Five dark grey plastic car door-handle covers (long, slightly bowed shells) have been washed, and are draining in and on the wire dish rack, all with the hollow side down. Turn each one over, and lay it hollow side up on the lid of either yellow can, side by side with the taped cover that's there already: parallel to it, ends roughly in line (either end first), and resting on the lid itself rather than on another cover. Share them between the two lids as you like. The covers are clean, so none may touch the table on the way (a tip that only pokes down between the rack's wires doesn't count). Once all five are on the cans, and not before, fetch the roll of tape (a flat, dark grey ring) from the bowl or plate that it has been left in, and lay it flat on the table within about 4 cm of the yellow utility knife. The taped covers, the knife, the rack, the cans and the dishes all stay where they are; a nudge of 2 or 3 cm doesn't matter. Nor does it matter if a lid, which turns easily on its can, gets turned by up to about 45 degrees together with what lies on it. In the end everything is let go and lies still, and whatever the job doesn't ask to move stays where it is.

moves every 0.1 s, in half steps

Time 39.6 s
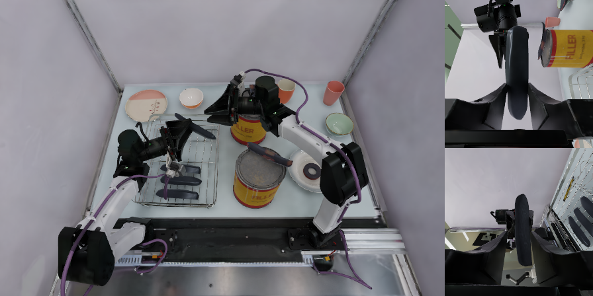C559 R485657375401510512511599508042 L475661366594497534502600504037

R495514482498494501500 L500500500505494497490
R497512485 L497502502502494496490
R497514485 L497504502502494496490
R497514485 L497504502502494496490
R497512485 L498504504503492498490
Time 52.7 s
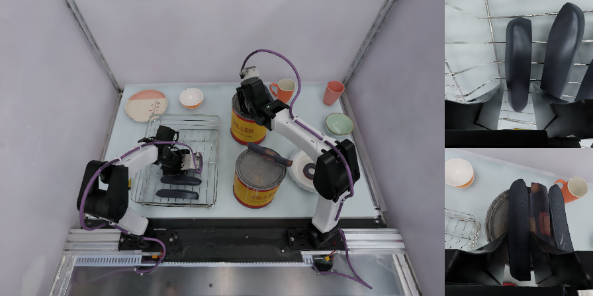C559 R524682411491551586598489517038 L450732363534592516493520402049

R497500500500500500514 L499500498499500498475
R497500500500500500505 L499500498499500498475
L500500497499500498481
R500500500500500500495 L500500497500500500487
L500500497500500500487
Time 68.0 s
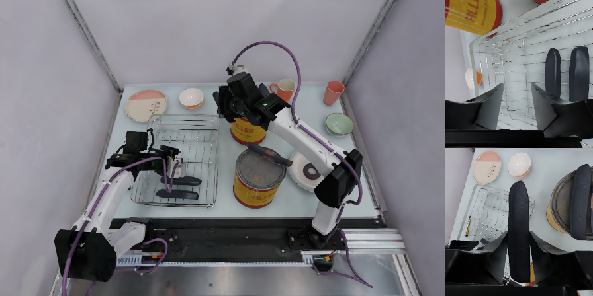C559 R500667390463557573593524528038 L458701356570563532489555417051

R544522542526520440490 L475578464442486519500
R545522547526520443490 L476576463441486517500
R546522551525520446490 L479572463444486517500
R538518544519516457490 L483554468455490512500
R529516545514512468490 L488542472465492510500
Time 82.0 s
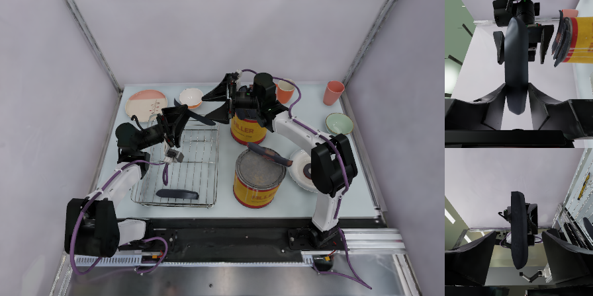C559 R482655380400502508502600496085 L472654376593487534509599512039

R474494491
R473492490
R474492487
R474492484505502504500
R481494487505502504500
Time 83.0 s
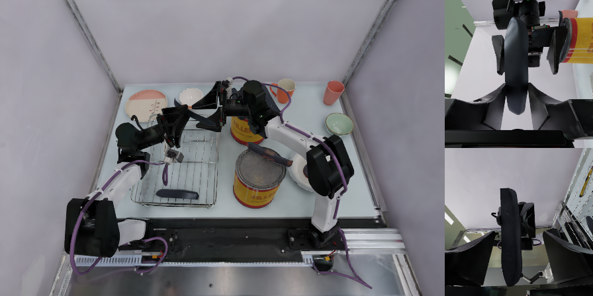C559 R475659375400504507503600494087 L472654376593487533509599512039

R492478486509502506500
R498474490509504506500
R501470494509504506500
R504470495509504506500
R504468495509502506500
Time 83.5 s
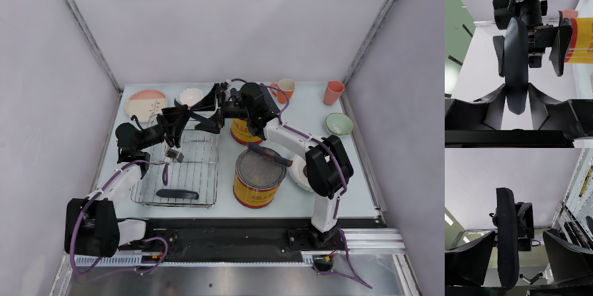C559 R474660374400504508504600494087 L472654376593487533509599512039

R503468493509502506500
R503468493509502506500
R504470492509502506500
R504472492506500505500
R503482493505500504500
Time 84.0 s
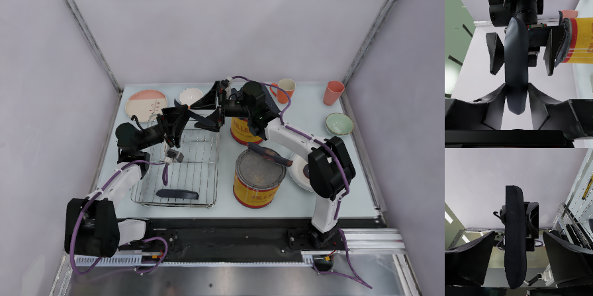C559 R474656373400501509501600498087 L472654376593487533509599512039

hold
R498508501
R497510502
R498510504
R498510504
R500510503
R500510503
R500510503
R500508503
R500508503
R500508503
R500508503
R500508503
R500506503
R500506503
R500506503
R498506501499500498460
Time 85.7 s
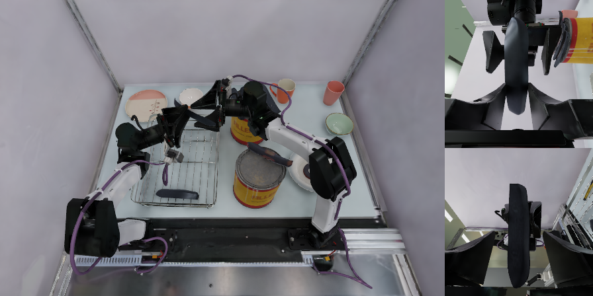C559 R474655373400500509500600499082 L472654376593487533509599512039

R498506501499500498460
R500506503499500498460
R498506501499500498475
R498504501499500498479
R498502501499500498487
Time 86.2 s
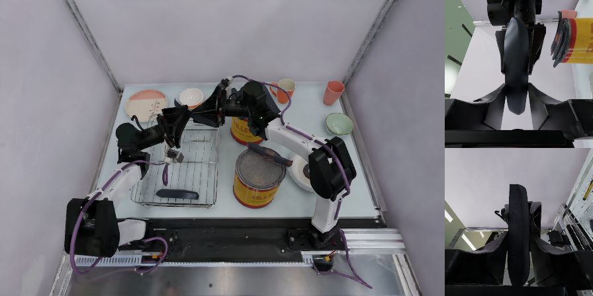C559 R474656373400501509500600498037 L472655376593488533509599511039

R498502501499500498488 L500496500
R498502501499500498488
hold
hold
hold
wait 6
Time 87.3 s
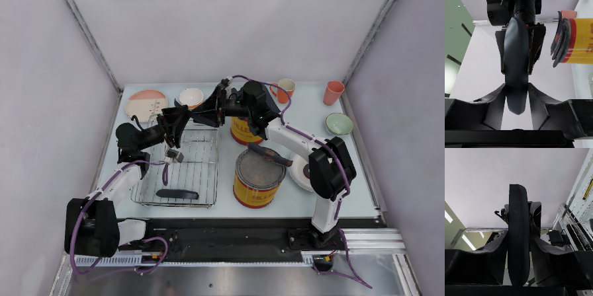C559 R474656373400501509501600498037 L472655376593488533509599511039

hold
hold
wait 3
L500498500502500499519
L500496500502500499519
L500496500502500499517
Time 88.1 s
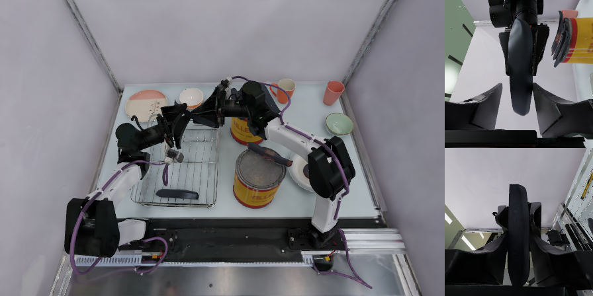C559 R474657374400503509502600497037 L472654376593487533509599512056

R503490498
R503488498
R502488496
R503488498
R524490503509500499490 L484510477492498503500
R545492508515500494490 L468520454485496506500
R564498497525500487490 L463538443474494511500
R576500483533502481490 L460552443464490515500
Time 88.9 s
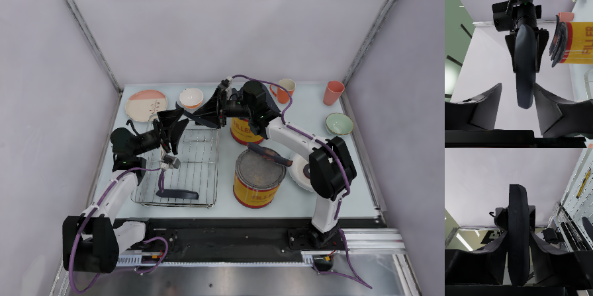C559 R477659374400506508506600502037 L470653369593489534507599512057

R589502470538502478490 L468578461449488518500
R583498444543498475490 L473614480431486519500
R578500430545494473490 L475626486422484521500
R575510430545494471490 L471618483425482521500
R578520433543496470490 L469614477426480523500
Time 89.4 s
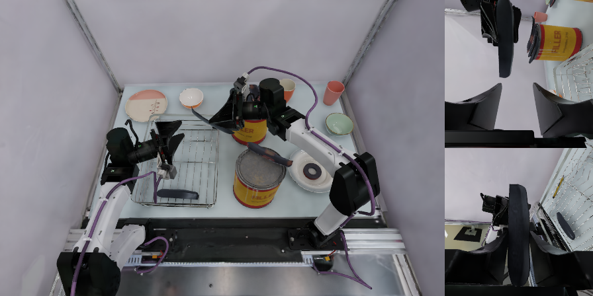C559 R490658366402518511520594526037 L467663363591509541497599485057

R577528439541496468490 L468610469428480523500
R579530445541498468490 L467608464430480525500
R580530446541500468490 L468606461431480524500
R579530445541500468490 L470604457431482524500
R579530445541500468490 L471600455431482524500
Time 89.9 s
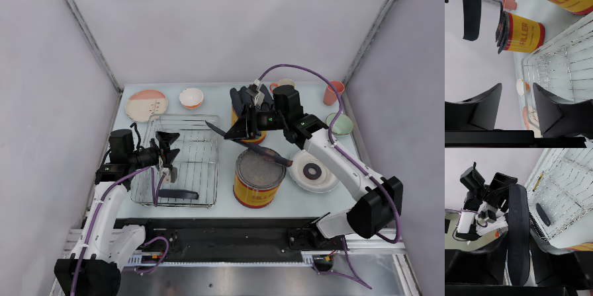C559 R503660356406531516535580549037 L462677359583534544488588454057

R579528445543500470490 L473596451433484523500
R578530448541500468490 L476594448433484523500
R578532448541502468490 L475594447433484523500
R578530450541502468490 L475590444433484523500
R578532450541502468490 L474584445433482523500
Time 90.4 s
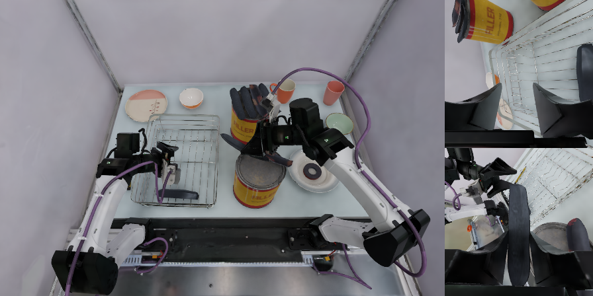C559 R516662346413541526547558567037 L458691353574557536483567428057

R576532452540502467490 L474582442434482522500
R573532451539500468490 L474578442434482522500
R572534449539500468490 L473578441433482520500
R570536451537500466490 L474574438434482522500
R567534453536500467490 L475568440436482520500
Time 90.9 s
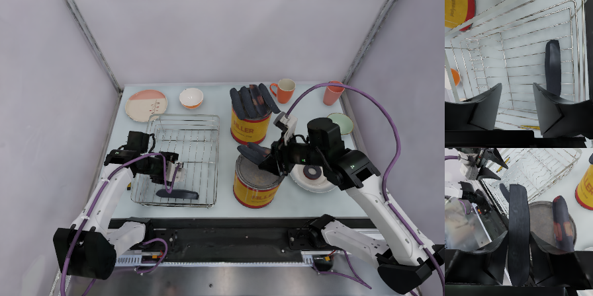C559 R528664336420547538555530578037 L455705347563575520483538409057

R550528470526500474490 L480548448450486516500
R545530481523502477490 L482544449452486514500
R541532488519502479490 L483538451456486514500
R538530485519502482490 L484538450455488512500
R528526490512500486490 L486530456462490509500
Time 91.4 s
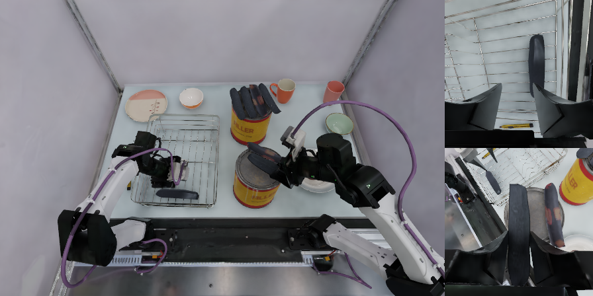C559 R536667331426550545557512581037 L452712343556583509487519403057

R520522501510500490490 L486526456465492510500
R513520508507500493490 L487522458469492507500
R510522515505500494490 L489522456469492507500
R509522516 L491522455467492506500
R510518518505502497490 L491522455467494506500
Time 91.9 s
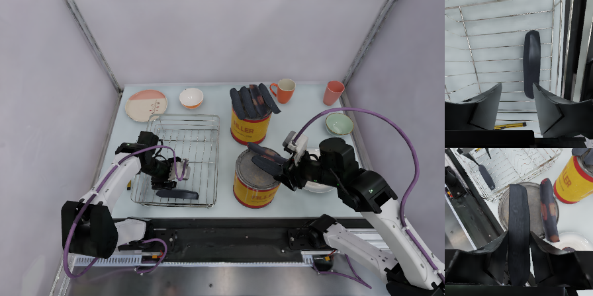C559 R539670332429551548558503581037 L451716342552586503490509401057

R506516515 L491522452466494507500
R504512512506498501490 L492520454469494507500
R500506510505498504490 L492514457472496505500
R497500507505496504490 L494508460476496504500
R492494503505496507490 L494506460478498503500
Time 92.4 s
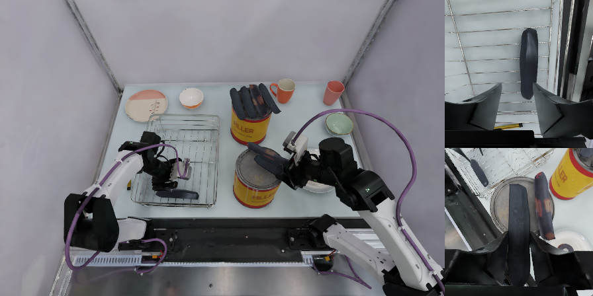C559 R541672333432553550559501580037 L450718341550587498492503400057

R491492501505496507490 L494504463480498502500
R491492501503496508490 L494504463481498501500
R491492501503496508490 L496504466481498501500
R491494501503496508490 L498502472486498500500
R494496502 L498500480490498500500
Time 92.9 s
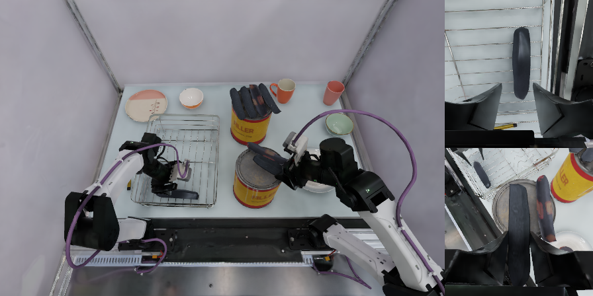C559 R540672333429551549558501582037 L450719337549587493492496400057

R497498502 L499500488
R497498502 L499498496
hold
hold
hold
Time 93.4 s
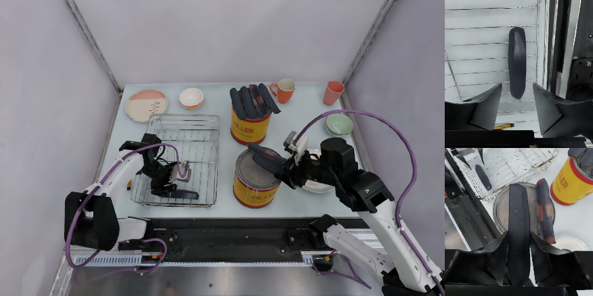C559 R540671334428549549557501582037 L450719335548587491493493400057

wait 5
R485512513 L503510500502500499495
R468524527499498498490 L503520500502500499495
R454534539 L502528499
R451532544499498498490 L502536496
R465516537 L502528499
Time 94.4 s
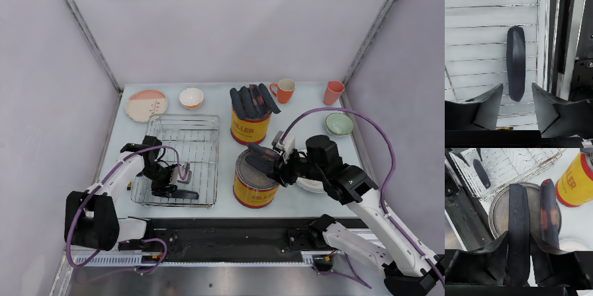C559 R534678338429554545554502584037 L450722335548587490492493401053

R471506532505502504490 L503530500
R475506527506502505490 L503528500
R478504521506500505490 L503528498
R479510519 L502530496
R483510517 L502530499
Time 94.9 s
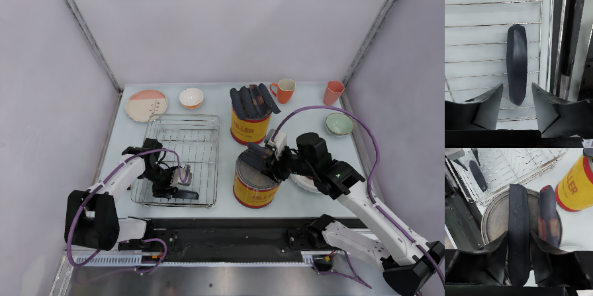C559 R531682342428553545554501584037 L450725335549587492492495400053

R486510515 L500530497
R488506511 L500526497
R491506509 L502526499
R495508506 L502528496
R496512505 L502530496
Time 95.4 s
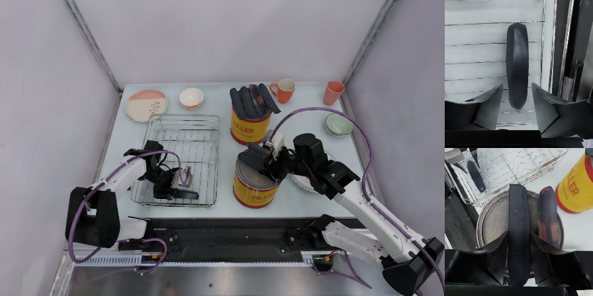C559 R529684344428552546554501584037 L450728335549587492492495400053

R498510504 L501526494
R498502504 L502520496
L502514496
L502512496
L501512494
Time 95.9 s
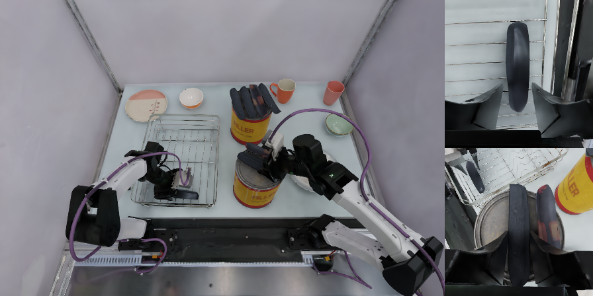C559 R529685344428551546554500584037 L450730335549587492492495400053

L501512494
L501510494
L500506497
hold
hold
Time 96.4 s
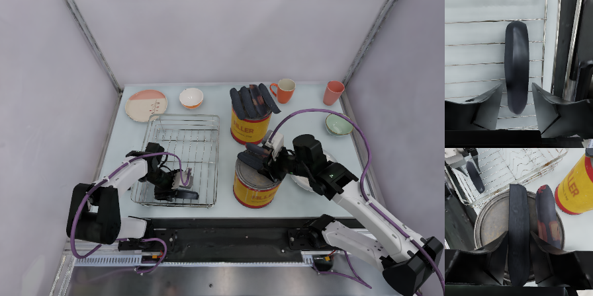C559 R529685344428551546554501584037 L450731335549587491493494400053

hold
hold
R500498500497502500514 L500500497500498500471
R500494500497500500509 L500500497500500500471
R500494500499500498508 L499500498500500500479
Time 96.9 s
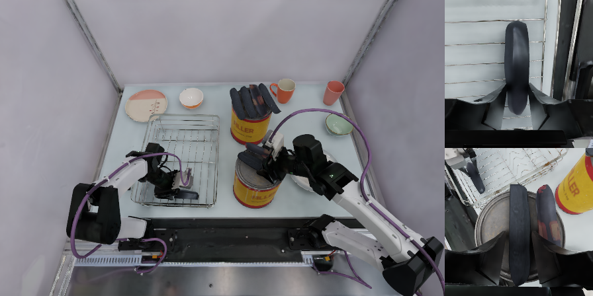C559 R529685344427551546554501584047 L450731334549587491493494400038

R500496500 L500498500500500500486
R500496500 L500500500500500500486
R500496500 L500498500500500500486
R500496500
R500496500
R500496500
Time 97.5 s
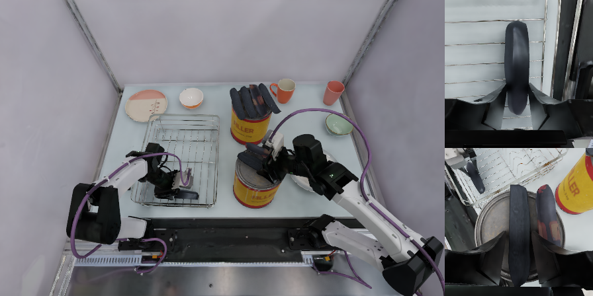C559 R529685344428551546554502584047 L450731334549587491493494400038

R500496500
R500496500
R500496500
R500496500
R498496501
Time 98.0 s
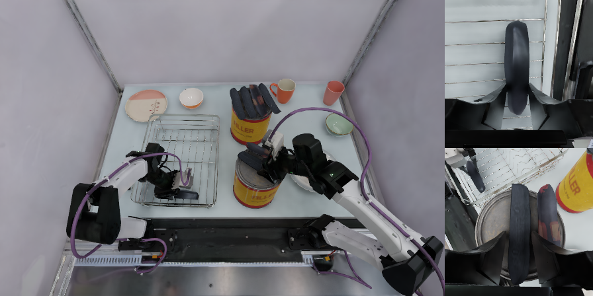C559 R529685344428552546555502584047 L450731334549587491493494400038

R498496501
R498496501
R498496501
R498496501
R498496501
R498496501
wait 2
R498476501 L501458504
R498454501 L500416507
R498432501500500503500 L504384512506502498490
R498430501 L505374511508504497490
R495442503487500502500 L507394500509508496490
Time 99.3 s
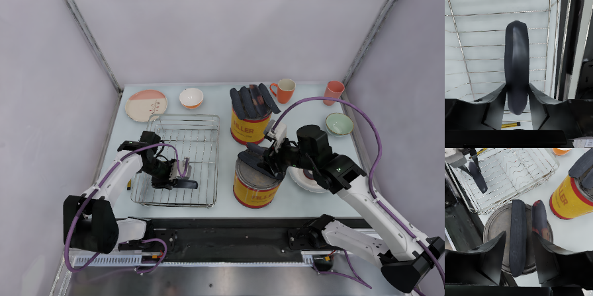C559 R528674345427548548555500584047 L451717340550587498493502400038

R491454509478500503500 L508408497509510496490
R483466517468500510500 L513422505517512493490
R473474521460500516500 L519426516528516490490
R465484527451500524500 L524432524535518487490
R455488529447498530500 L529436531540520487490
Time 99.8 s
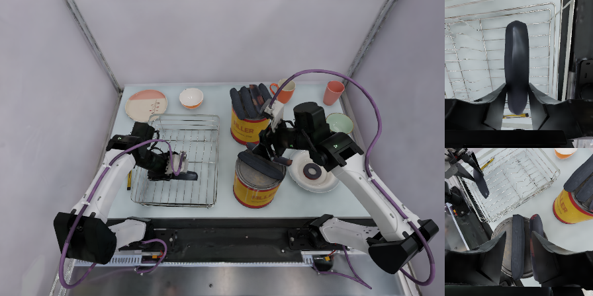C559 R524664352425550543555512583047 L452702342554584507490514401038

R451490532445498534500 L534434537544522486490
R447486532445498536500 L535432546549522483490
R445476536446498538500 L536430555553522482490
R444468539448500541500 L536426558556520483490
R444466542450500540500 L535424561556520483490
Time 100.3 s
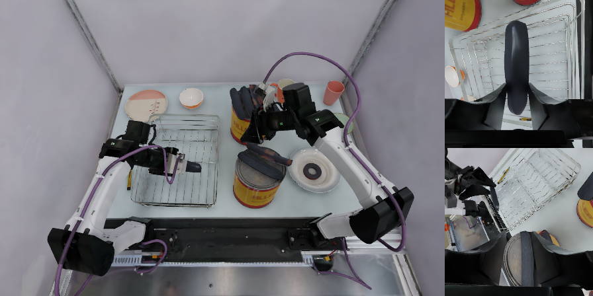C559 R514664362417548528551548571047 L457692348563575521483540410038

R447466542450500540500 L536420562559520483490
R446464545451498542500 L539418563559520483490
R449464546449500543500 L538416564561520482490
R449464546448500541500 L538414561561520482490
R449462546450498540500 L540416560561520482490
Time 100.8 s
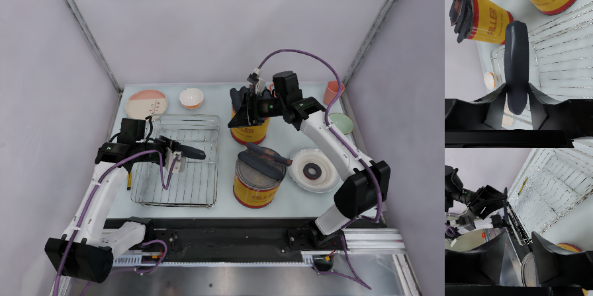C559 R504662371409537518540576551047 L462680357572560535482565426038

R451458549451498542500 L537418560559520483490
R452458551451498542500 L536420558559520483490
R456458548450500540500 L535426556557520484490
R455456551452500539500 L534428555557518484490
R457456540453498538500 L532430553557516484490
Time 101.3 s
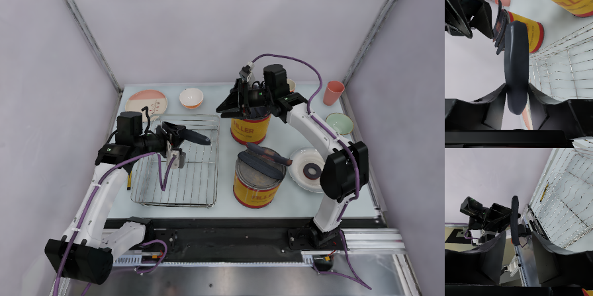C559 R495660380404523512526592528047 L468669364581542541483584448038

R462458529458498534500 L528436551554514486490
R469464519465498530500 L524444544546512489490
R471468501471496525500 L519452538540510491490
R472476485478496521500 L516462533534508493490
R475488478480496517500 L512470528528506495490
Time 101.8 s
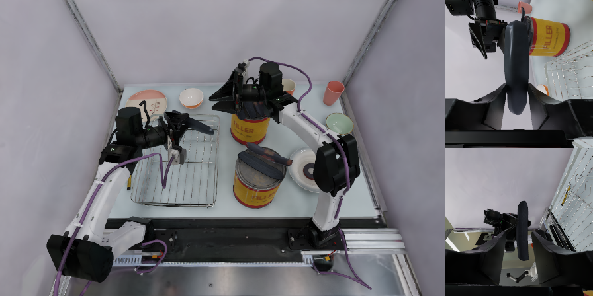C559 R488654385401508511509599509047 L472659370586525543487595471038

R481502479480496514500 L508476526524504496490
R486508483481498511500 L507480524522502497490
R488504486482500510500 L507482524519502496490
R488504486484500509500 L507486524518502497490
R489506488486500508500 L506488523515502497490
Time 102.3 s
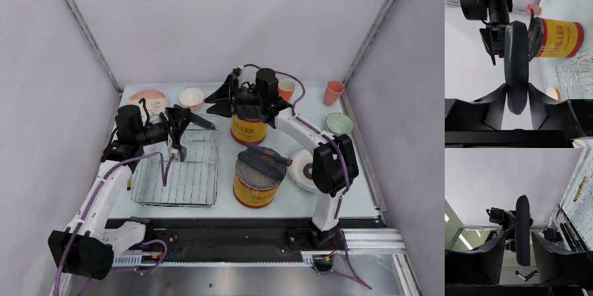C559 R484653381400503508503600500047 L473656372588519543489597479038

R495506493489502505500 L504494519512500499490
R499508498492502503500 L500496514510498500490
R503510500493504500500 L499500513507498500490
R503512500494502499500 L499502513507498500490
R503514500494502499500 L499502513507498500490
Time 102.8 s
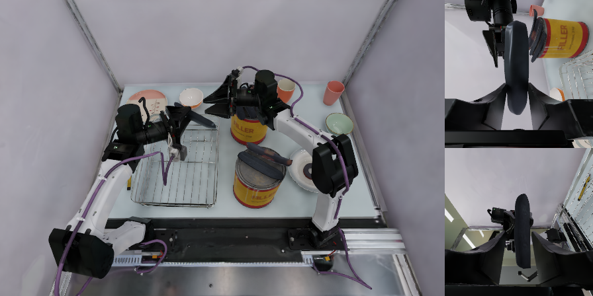C559 R483653381400502508502600498047 L474655373589517542489598483038

R503512500 L499504513
R503506500 L498502511
R503500500 L497500507
R502496499 L498500504
R502496499
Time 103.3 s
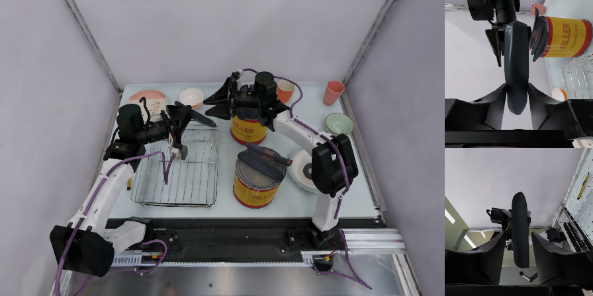C559 R484655381400502508502600496047 L474655374589516543490598485038

hold
R502496499
R502496499
R502496499
R502496499
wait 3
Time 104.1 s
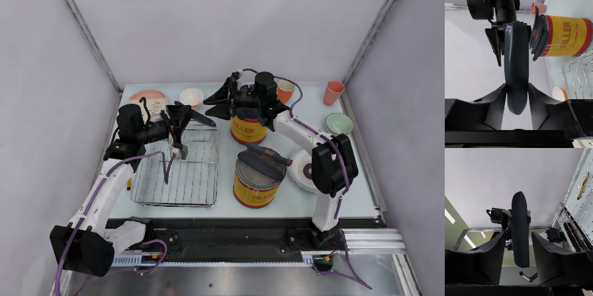C559 R484655381400502508502600496047 L474655375589516543489598485038

hold
hold
hold
hold
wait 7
R496500498500500500540
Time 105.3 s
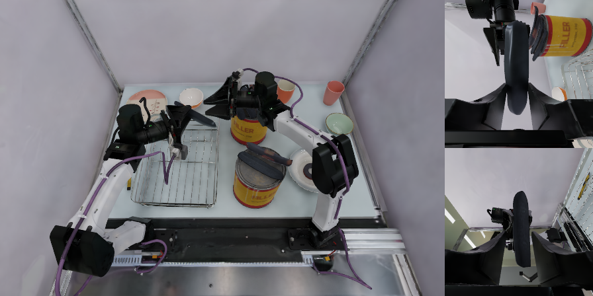C559 R484654381400502508502600496051 L474655375589516543489598485038

R491500494501500502540
R486500490501500502532
R481500487
R475502478501500504500
R473502475
